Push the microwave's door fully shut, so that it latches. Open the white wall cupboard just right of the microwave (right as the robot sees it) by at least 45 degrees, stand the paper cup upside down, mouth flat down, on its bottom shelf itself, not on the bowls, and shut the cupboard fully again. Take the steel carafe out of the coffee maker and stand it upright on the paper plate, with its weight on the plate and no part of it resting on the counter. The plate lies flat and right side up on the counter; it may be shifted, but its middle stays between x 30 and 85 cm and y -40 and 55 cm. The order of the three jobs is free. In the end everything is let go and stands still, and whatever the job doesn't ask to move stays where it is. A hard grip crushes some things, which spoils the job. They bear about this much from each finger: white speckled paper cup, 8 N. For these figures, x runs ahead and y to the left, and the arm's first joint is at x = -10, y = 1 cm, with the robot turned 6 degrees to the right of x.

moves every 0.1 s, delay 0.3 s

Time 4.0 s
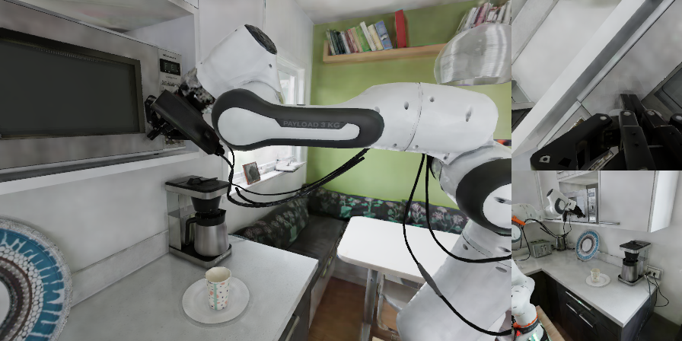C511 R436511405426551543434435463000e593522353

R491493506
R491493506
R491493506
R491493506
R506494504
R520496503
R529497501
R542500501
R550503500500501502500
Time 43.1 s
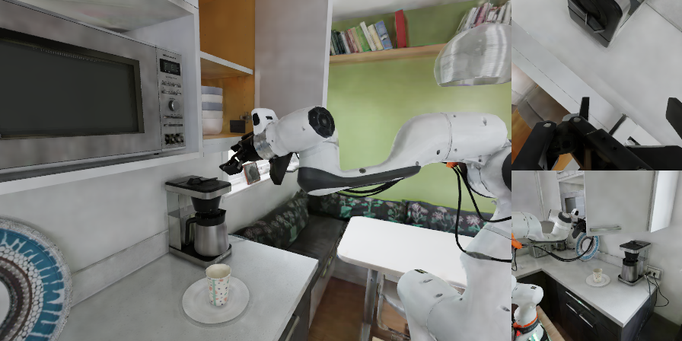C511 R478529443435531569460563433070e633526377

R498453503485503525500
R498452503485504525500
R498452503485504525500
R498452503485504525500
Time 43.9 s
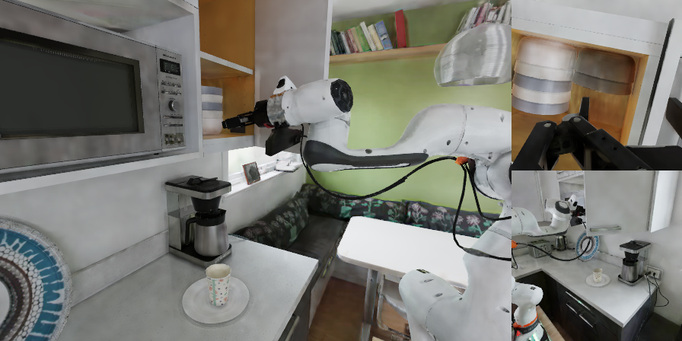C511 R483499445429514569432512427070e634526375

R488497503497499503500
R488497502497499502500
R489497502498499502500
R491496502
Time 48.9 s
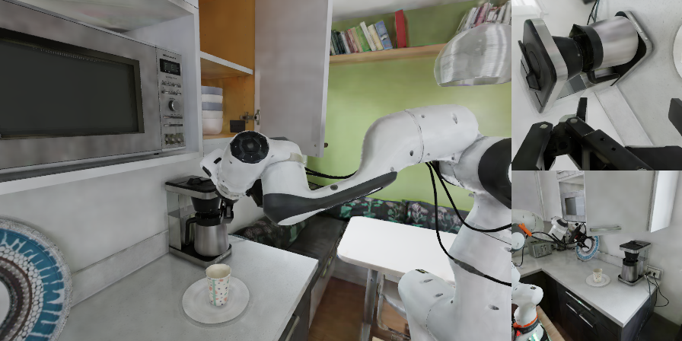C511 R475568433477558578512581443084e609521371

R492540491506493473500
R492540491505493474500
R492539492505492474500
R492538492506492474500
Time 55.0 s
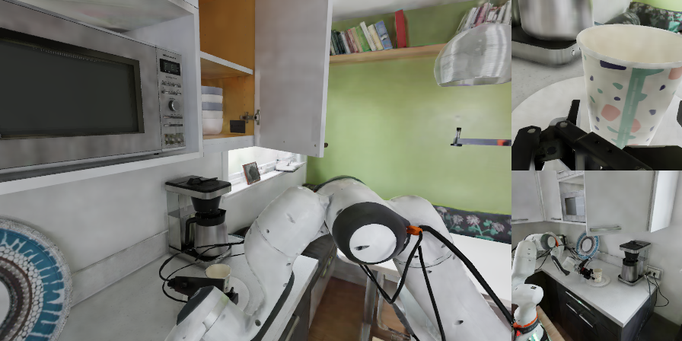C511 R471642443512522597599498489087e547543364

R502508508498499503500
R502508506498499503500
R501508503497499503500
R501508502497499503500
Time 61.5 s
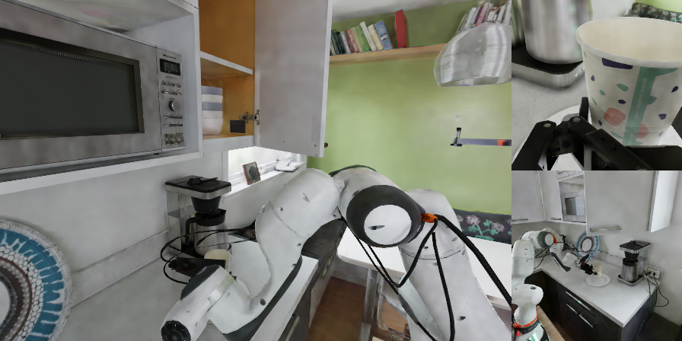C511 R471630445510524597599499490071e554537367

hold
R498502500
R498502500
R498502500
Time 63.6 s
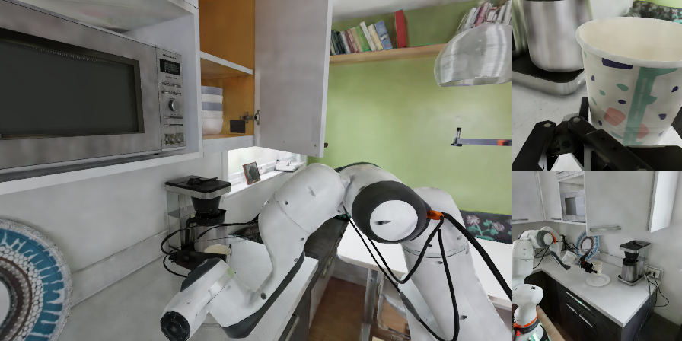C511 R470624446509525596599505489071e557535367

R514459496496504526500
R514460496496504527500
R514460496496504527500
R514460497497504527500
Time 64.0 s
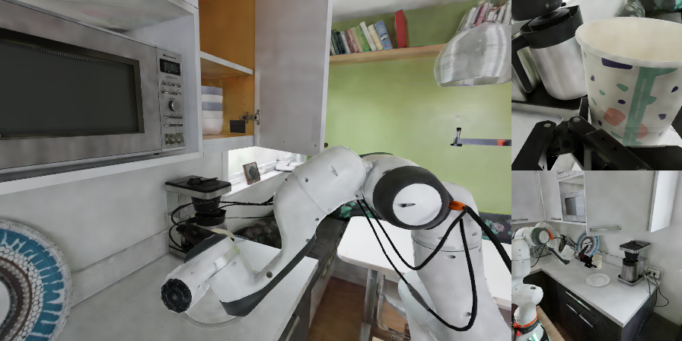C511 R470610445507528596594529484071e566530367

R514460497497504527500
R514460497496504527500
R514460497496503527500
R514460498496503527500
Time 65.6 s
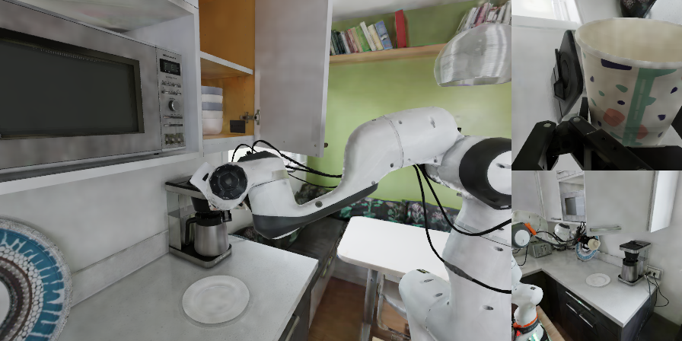C511 R475562444483539591512592463071e604520370

R512462501493500525500
R512461501493499525500
R511461502493498525500
R511460502493498524500
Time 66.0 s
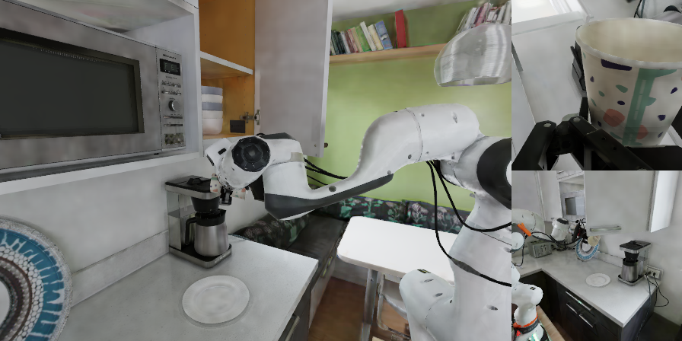C511 R476550444473539588487589456071e612521371

R511460502492498524500
R510460502492497524500
R509459502492497524500
R509458503493497524500
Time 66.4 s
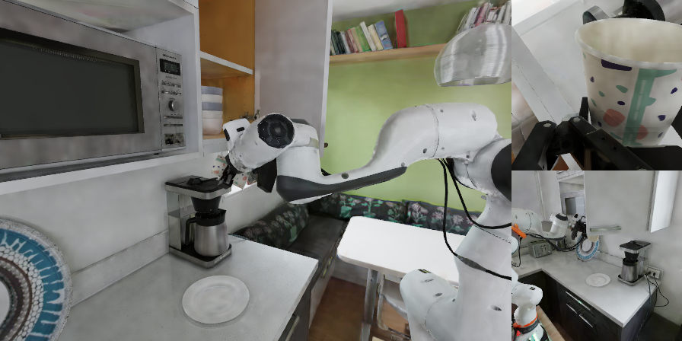C511 R477538445461537584464578449071e620522371

R508458504493497524500
R507457504493497524500
R507457504493497524500
R507456504493497524500
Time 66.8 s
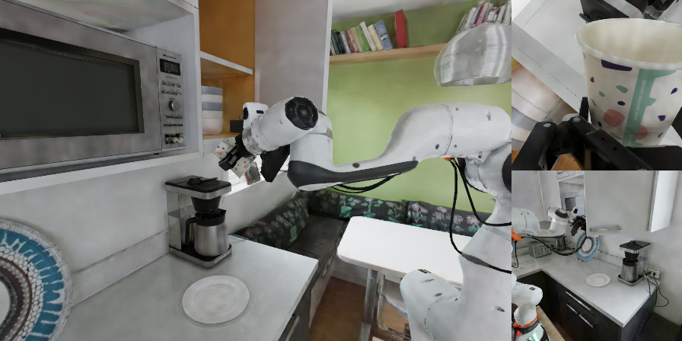C511 R479526445449533579447560440071e627523372

R507456503493497524500
R506456503493497524500
R506456504494497524500
R506456504494497523500
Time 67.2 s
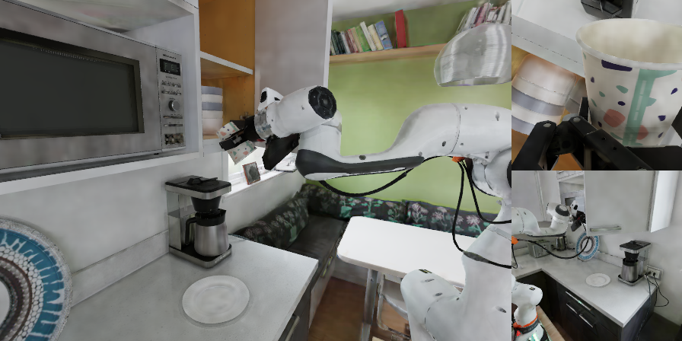C511 R480514446438526574436538433071e630525372

R506456505495497523500
R505468504498499516500
R503480503501500508500
R501490501503501502500
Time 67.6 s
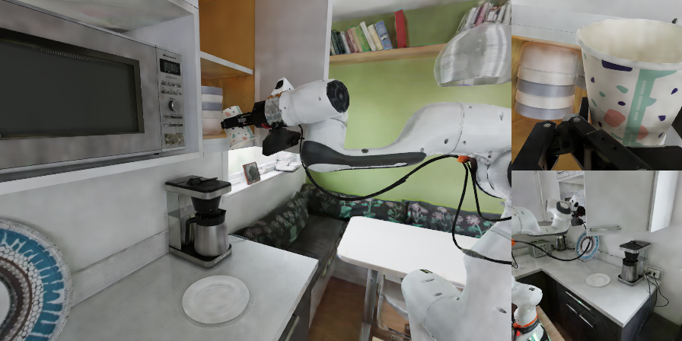C511 R481502447429516569432511427071e632525372

R500493500505501500500
R500494501505501499500
R500494501505501499500
R500495501504501499500
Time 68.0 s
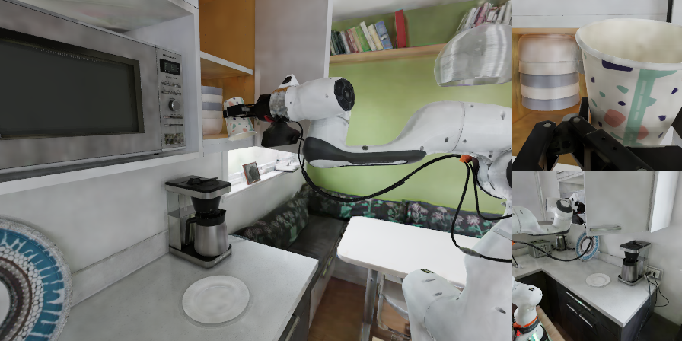C511 R482497447427511567432500426071e632525372

R500496501503501499500
R499498500
hold
hold
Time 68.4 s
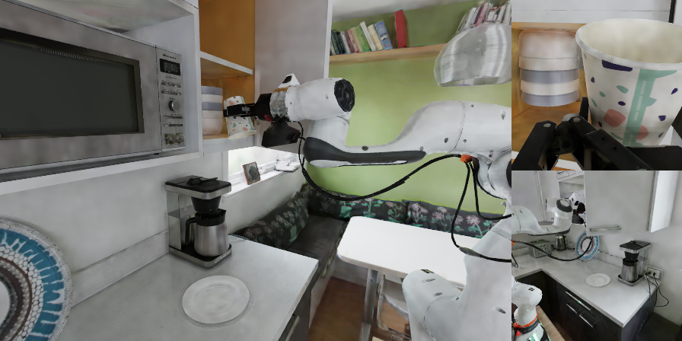C511 R483496448427509568432503427071e632525372

hold
hold
hold
hold
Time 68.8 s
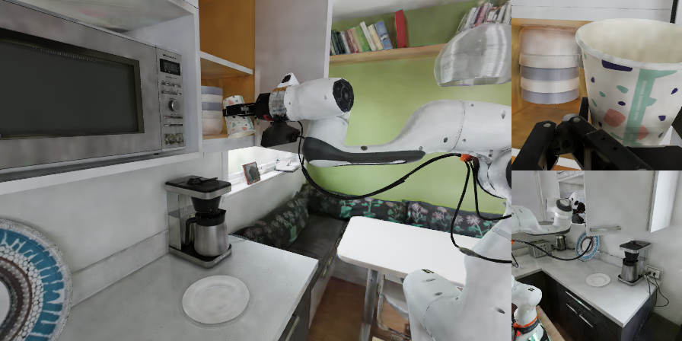C511 R482496448427509568432504427071e631525371

R492498512502502503500
R483496524504505505500
R483497523504504505500
R476496529504505506500
R472493532504505507500
R477492525504504506500
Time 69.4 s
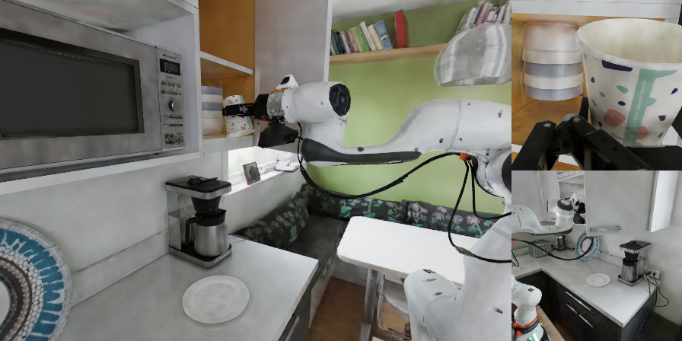C511 R481495451429505570430504429071e628524371

R474491528504505506500
R472490530505505507500
R478490523504504506500
R477490527504505506500
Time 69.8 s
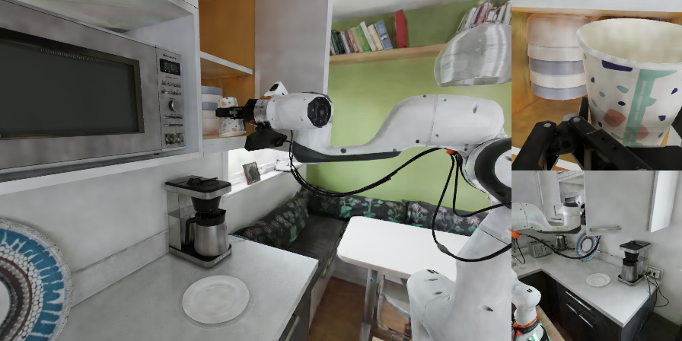C511 R475495460433498574426503433071e618521371

R476490531505505506500
R475490535506507506500
R474492539506507506500
R474493539506508505500
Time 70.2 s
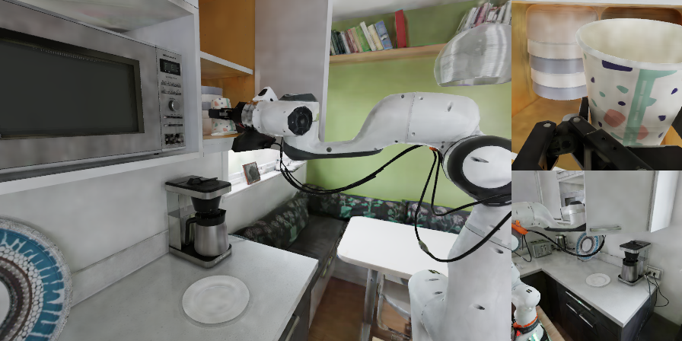C511 R468494468436491577423501436071e606521373

R475493536505507505500
R481492527504505504500
R484491522504505504500
R488490519504504503500
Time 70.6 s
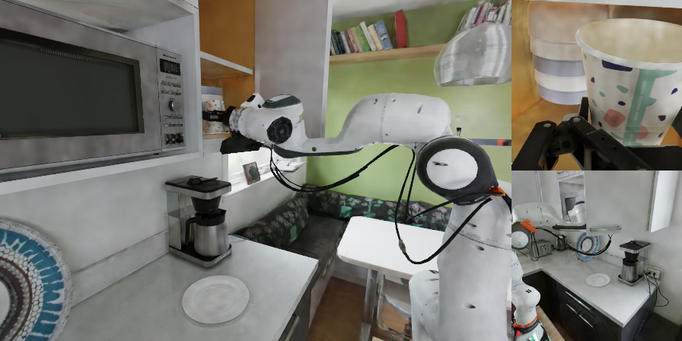C511 R461495479442485580419501442071e595521376

R490490517504504503500
R492491515504504503500
R494491511503503503500
R496494507503503502500
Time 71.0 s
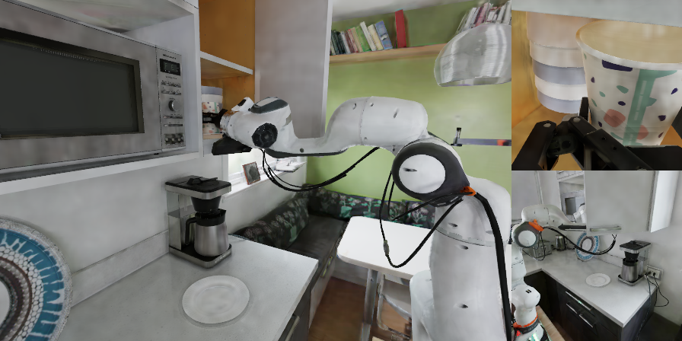C511 R457496485445483582417501444071e588523378

R498496505503502502500
R499497504502502502500
R500499503502502502500
R501500501
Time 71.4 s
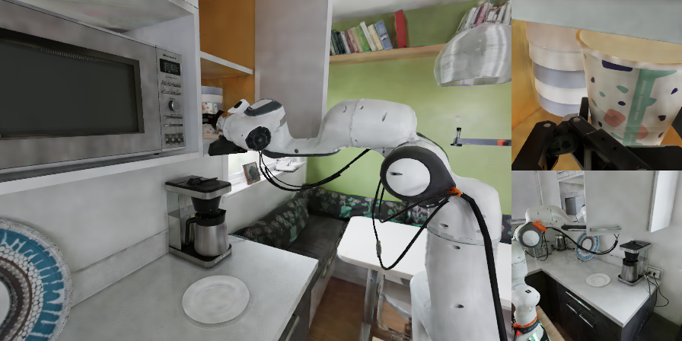C511 R455496488447480582416501446071e584524380

R502500500
R502499499
R503497498
R503497498
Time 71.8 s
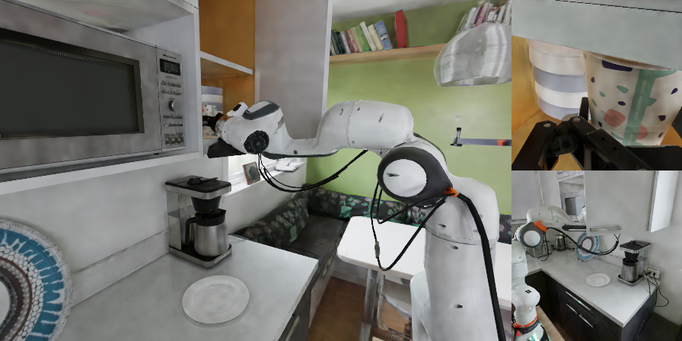C511 R454498489447480582416501446071e583524380

R503497498
R503497498
R502497497
R502498496
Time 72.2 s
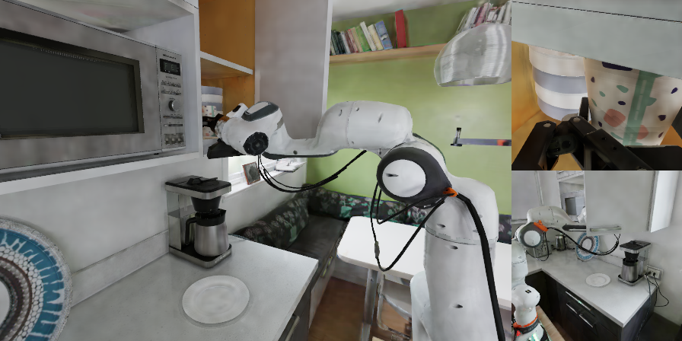C511 R454498489447479582416501446071e583524380

R501499496
R502500497
R503500498
R504500499
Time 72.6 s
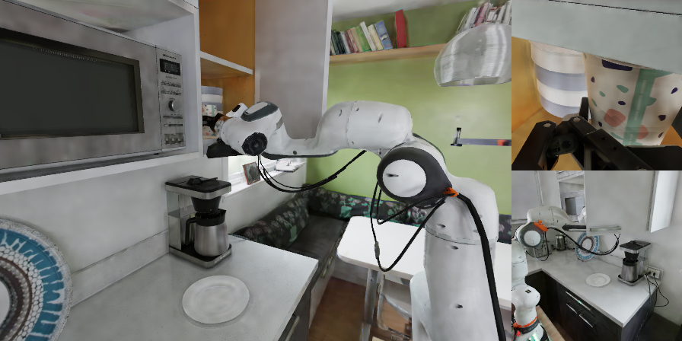C511 R454497489448478583415500447071e583524380

R503499500
R502500500
R501500500500500500516
R499501500500500499516
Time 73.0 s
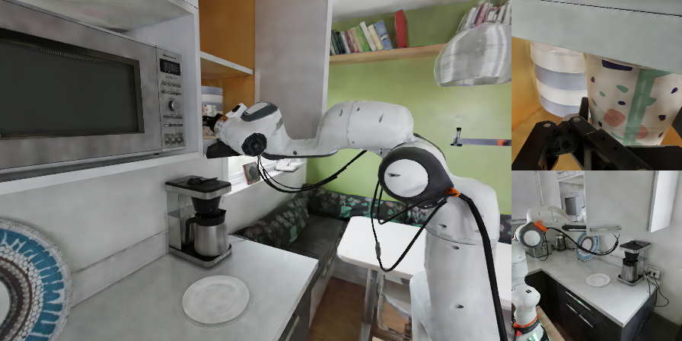C511 R454497489449478583415500447071e583524380

R499500500500500500512
hold
hold
hold
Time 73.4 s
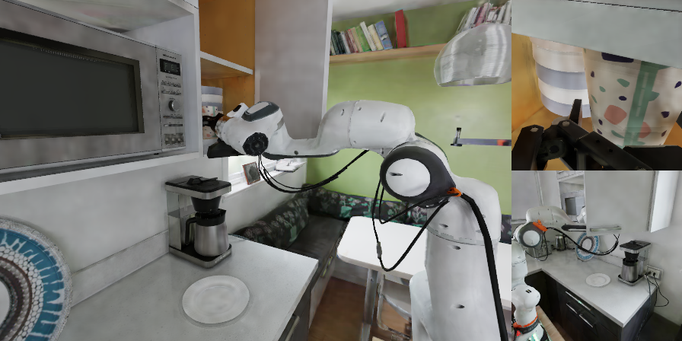C511 R455497489449478583415500447085e584524380

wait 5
R506499490499500499500
R513497479498500498500
R519496470497500498500
R524496462496500497500
R524497459495499497500
R521500460495499497500
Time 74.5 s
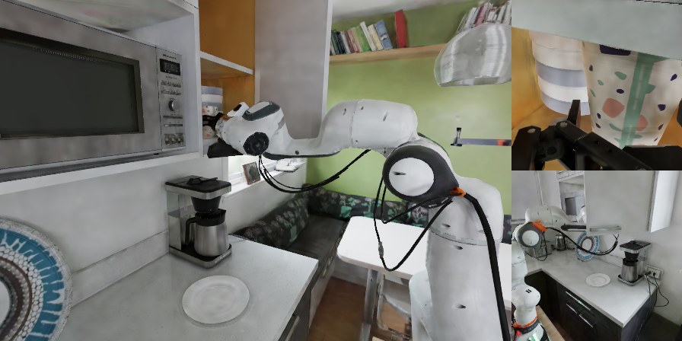C511 R456496487449478583415500447087e586523379

R517502463496499497500
R510504471497499498500
R506504474497499498500
R505504479497500498500
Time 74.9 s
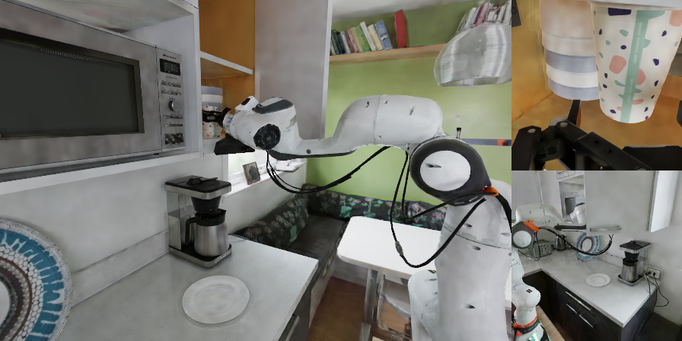C511 R463494479449481584415500448086e595521375

R507503484497501498500
R507502485497500498500
R507501484498500498500
R506500484
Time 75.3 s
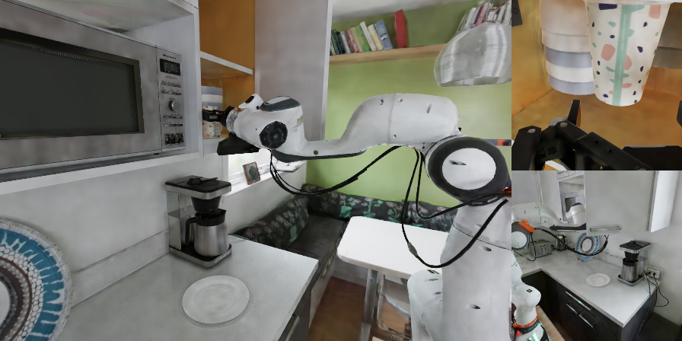C511 R465494473448483584415500447086e601521374

R506500484
R504501486
R502501489
R501501492
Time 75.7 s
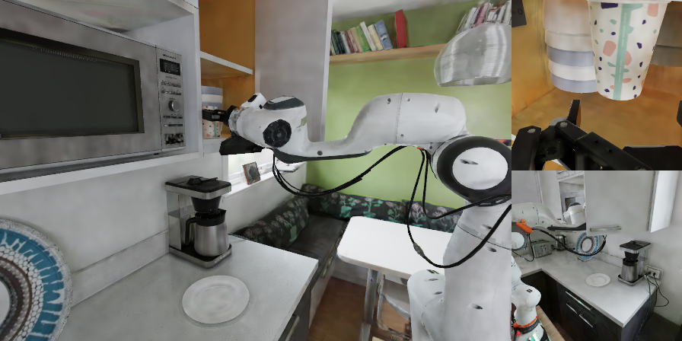C511 R467494470448484584415500447086e604520373

R501501495
R501501496
R501501496
R501500496
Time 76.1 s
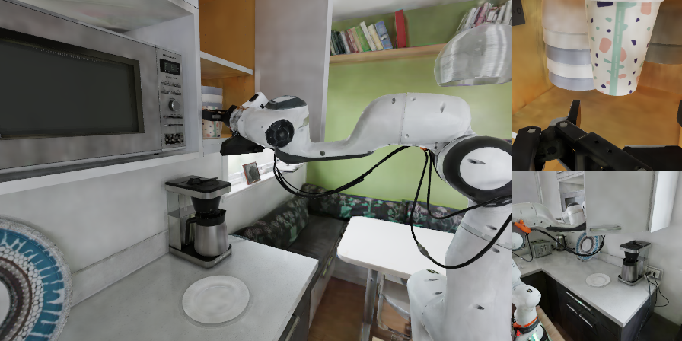C511 R468494469447484583415500447086e606520372

R502500498
hold
hold
hold
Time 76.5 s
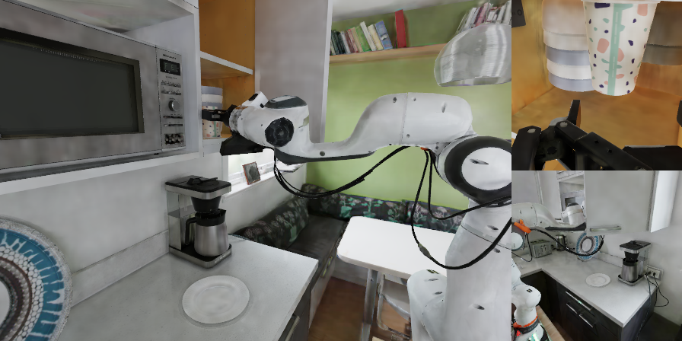C511 R467494467448485584415500447086e606520372

hold
hold
R511500491495503501487
R522500481492505503487
R531499470490507504491
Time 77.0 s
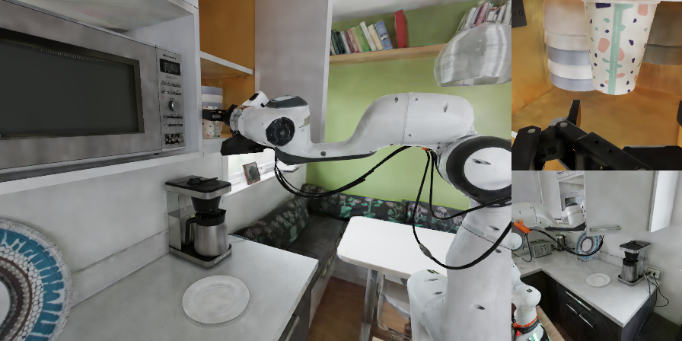C511 R468494467448485584415500447086e607520371

R528499472492506504500
R532501471491506504486
R534503471490507505486
R537503469488508505490
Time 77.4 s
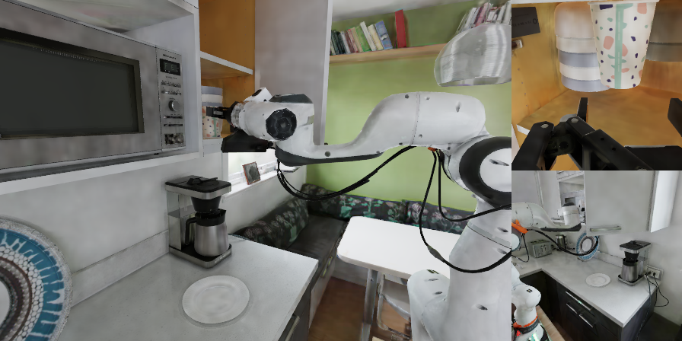C511 R473494463453490588412494453073e611521369

R529502473491506504500
R531500474490505504487
R534500476489505504487
R538499474487506505491
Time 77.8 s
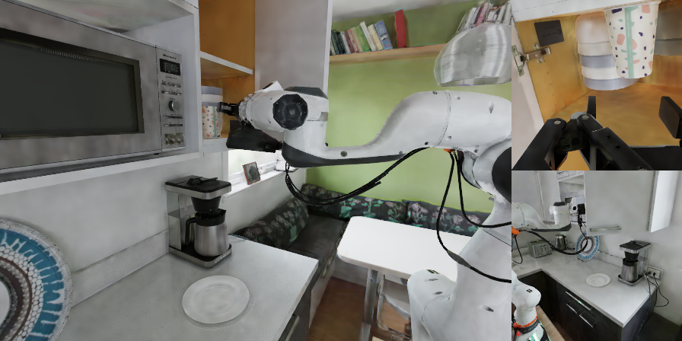C511 R483494454461498592409485461059e619522366

R528498480491504504500
R530496482490503504492
R533497485488503504492
R538496485485504504495
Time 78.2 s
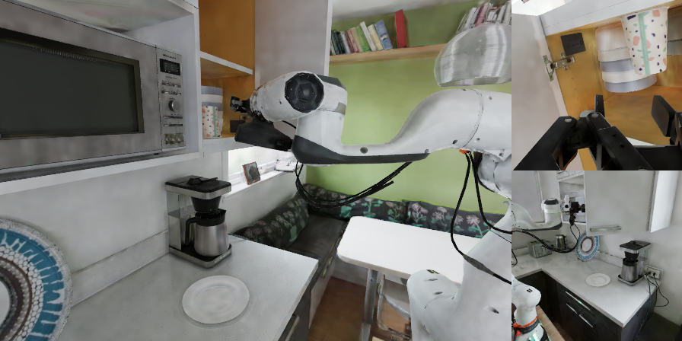C511 R493494447467507594407477470046e627523363

R542493486484503503494
R544490489484501503494
R544487492483501503494
R544486495483500503494
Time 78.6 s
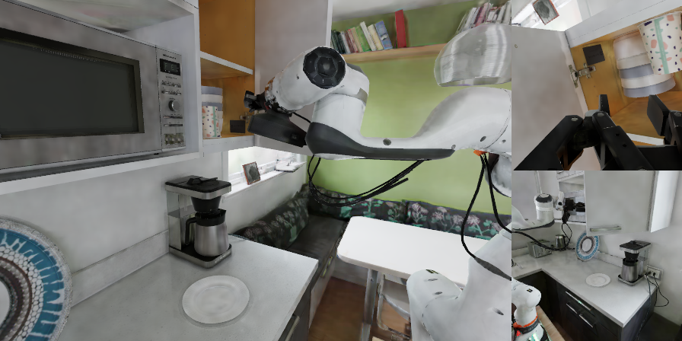C511 R504495442472519594407472478038e633526361

R543485497482500503494
R542485499482500503500
R526487502487500503500
R526487502487500503494
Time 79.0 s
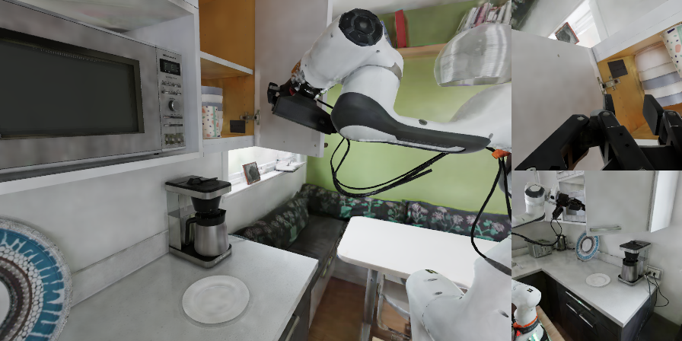C511 R519493439474535590406468486028e640529360

R528488502486500503494
R534486502483500503500
R525485503488500503500
R528484504487500504494
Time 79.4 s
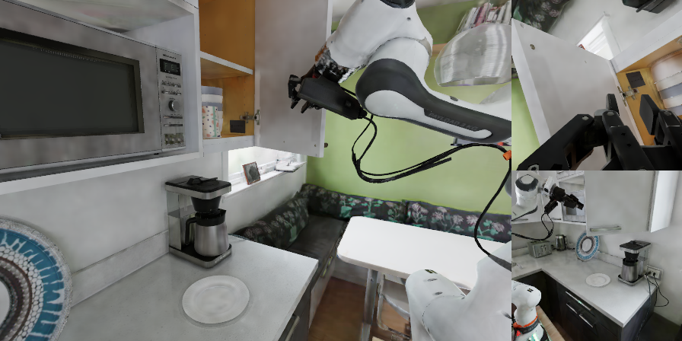C511 R532492437474548584407465491022e644531360

R530486503486501503494
R536486503483501503500
R526485505488501503500
R528483505487501504494
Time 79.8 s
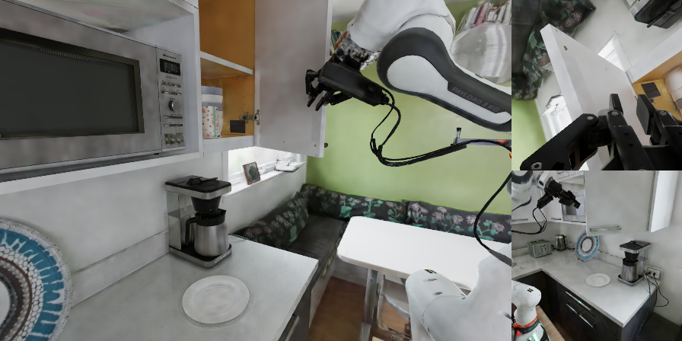C511 R542491436474559576407464497015e646532361

R531485505486502504494
R537484505483502503500
R526484507487502503500
R526484511485502504494
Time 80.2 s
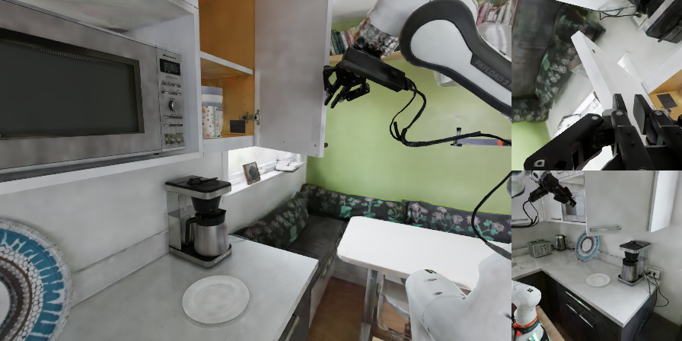C511 R554490434474570567407464502009e646532361

R528485513482503504494
R522486514485503504500
R514489524483502507500
R505494531482500509500
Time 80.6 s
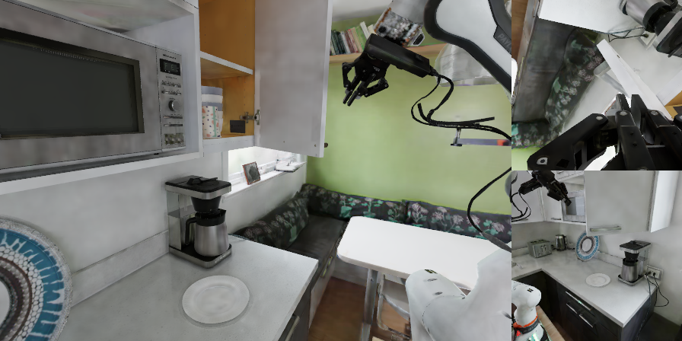C511 R565489433472579555407463506003e645531363

R492500541481499511500
R482504547482499512499
R478503543485499511499
R475503543486499511499
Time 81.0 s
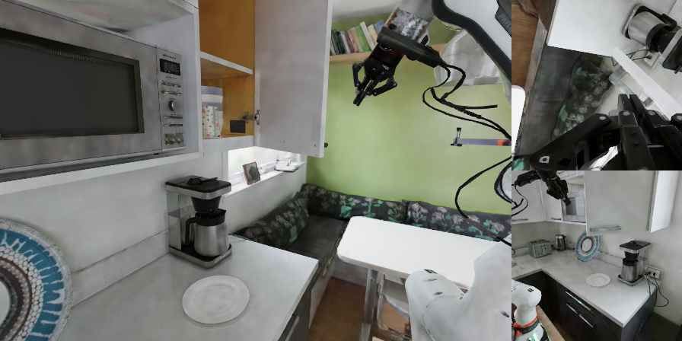C511 R572489437467586539409460511001e641529367

R473502545487500513499
R474501544488501512499
R473503546488501513499
R472503547488500513499
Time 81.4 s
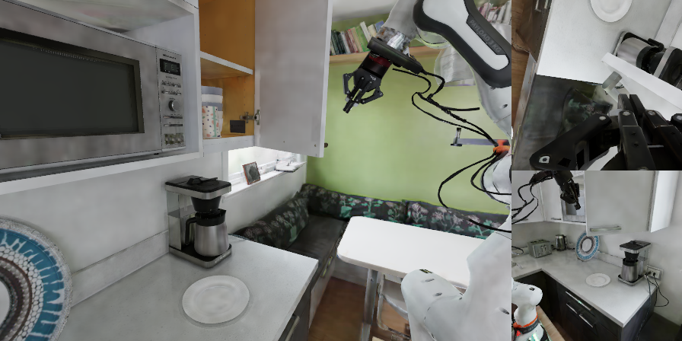C511 R567494447456588520413453513001e638528376

R475501542490501511499
R470497528493503508499
R465493513496504506499
R462490501501506504499
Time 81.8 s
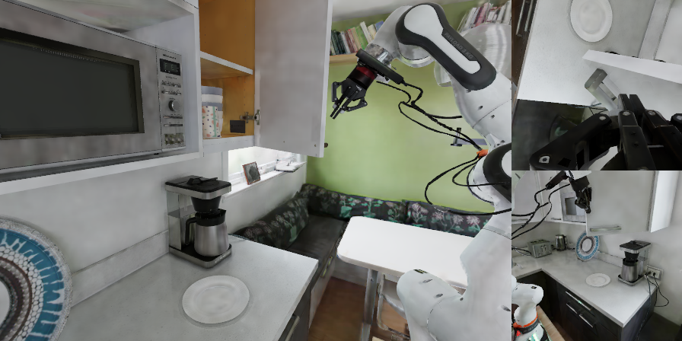C511 R560500458444583502418445517001e635529385

R461491496504507502499
R458493492507508501499
R455496490510509502499
R463498495508509501499
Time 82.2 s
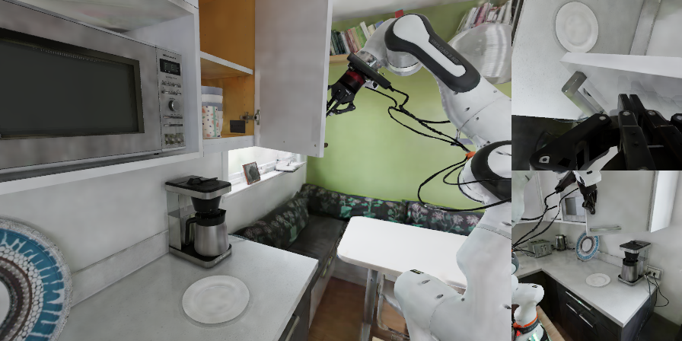C511 R551499458440580499421441514001e634529387

R464500497509509501499
R463501500510509502499
R462501501512509502499
R458501501512508502499
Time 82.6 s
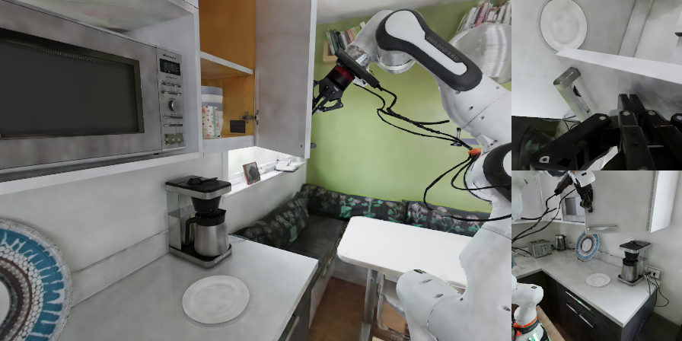C511 R540498452439579505421439510001e634528383

R456500501513508502499
R456500503513508503499
R454499506513508503499
R453498509513508503499
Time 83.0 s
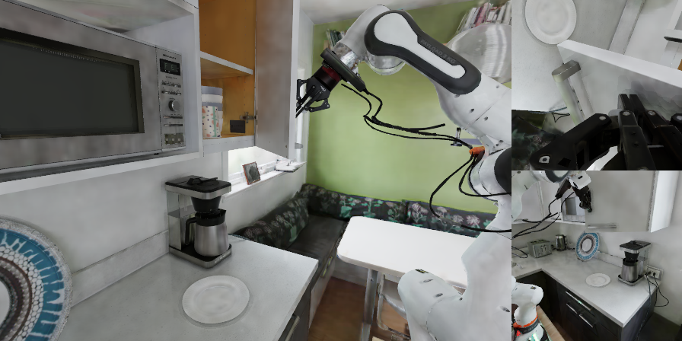C511 R528498447438578514422438503001e635527379

R453498511513508503499
R451497514513508503499
R450496516513508503499
R450495518513508503499
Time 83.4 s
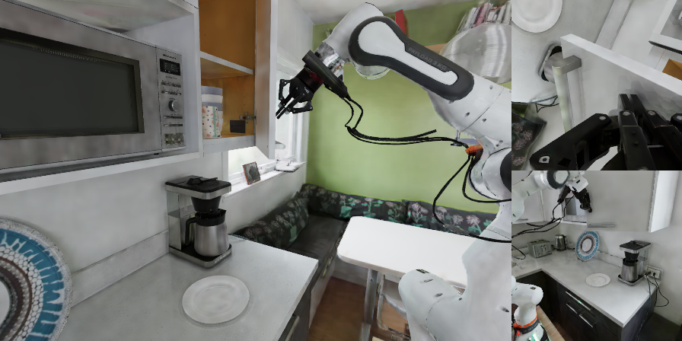C511 R514498444437574522423436496001e633526377

R450494520514508503499
R449494522514507503499
R451493523514507504499
R451493526514507504499
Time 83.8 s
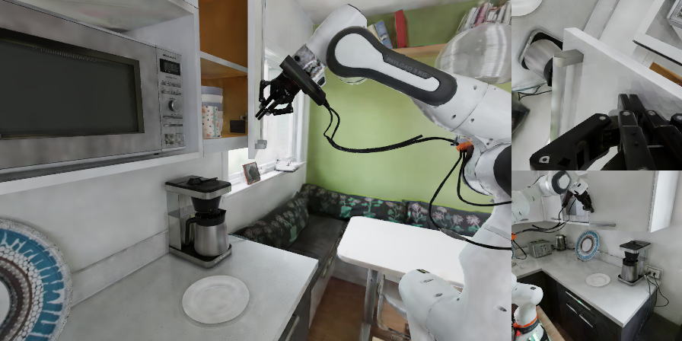C511 R500499444436570531424436488001e628524376

R452492527515507504499
R455491527514506504499
R466490524511506503499
R472489524510506503499
